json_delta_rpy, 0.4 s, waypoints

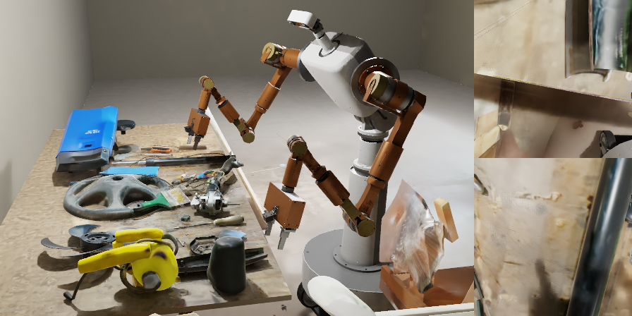R 432 -450 121, 30 1 -95, 1 -100 0, 84. L 427 458 111, 26 3 -97, 1 -100 -3, 84. Camera 991 1677 854, -32 -88 -34, -94 34 0

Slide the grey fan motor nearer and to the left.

{"right": {"position": {"x": 1.9, "y": -0.7, "z": 2.0}}, "left": {"position": {"x": 7.6, "y": -66.6, "z": 20.0}, "rotation": {"roll": -3.8, "pitch": 1.2, "yaw": -3.9}}}
